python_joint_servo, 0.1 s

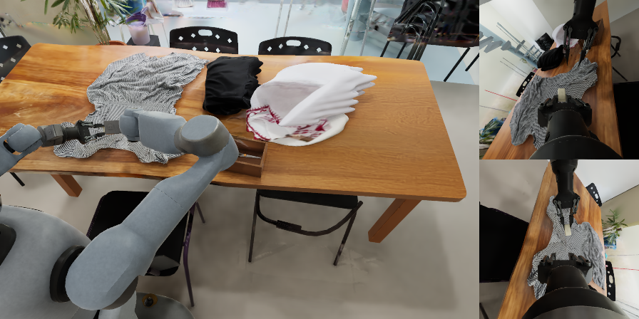R joints 41 64 -86 91 37 -25 -16, 613 69 149, 50 45 -74, 75 21 63, 39. L joints 31 -36 4 -98 -6 17 31, 627 192 129, 71 -48 -51, -69 -37 -61, 25. Camera -118 -487 1035, 60 10 -80, 17 -99 0
right.servo_j([0.713, 1.126, -1.498, 1.590, 0.638, -0.438, -0.287])
right.gripper.move(0.039)
left.servo_j([0.544, -0.628, 0.070, -1.707, -0.113, 0.296, 0.540])
left.gripper.move(0.025)

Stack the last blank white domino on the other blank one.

right.servo_j([0.745, 1.057, -1.500, 1.699, 0.638, -0.471, -0.274])
left.servo_j([0.625, -0.585, 0.002, -1.721, -0.195, 0.323, 0.489])
left.gripper.move(0.013)
